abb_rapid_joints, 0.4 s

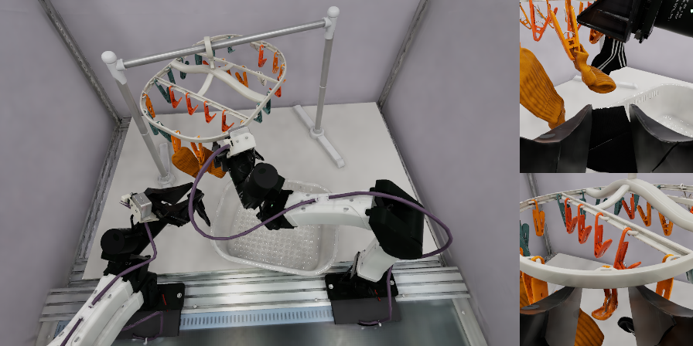R joints 65 91 58 55 42 -17, 304 54 347, 90 35 26, 36 -93 0, 43. L joints -18 23 3 45 29 -13, 203 146 265, 61 -71 37, -76 -65 1, 38. Camera -174 -26 881, 56 -1 -83, -5 -100 -3
T_ROB_R: MoveAbsJ [65.5,90.8,57.9,54.8,42.0,-16.7], vmax, fine, tool0;
T_ROB_R: g_MoveTo 43.4;
T_ROB_L: MoveAbsJ [-17.7,23.4,3.2,44.9,29.2,-12.9], vmax, fine, tool0;
T_ROB_L: g_MoveTo 38.3;

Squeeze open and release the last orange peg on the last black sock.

T_ROB_R: MoveAbsJ [58.1,83.9,52.5,46.4,17.2,-7.3], vmax, fine, tool0;
T_ROB_R: g_MoveTo 43.5;
T_ROB_L: g_MoveTo 0.0;
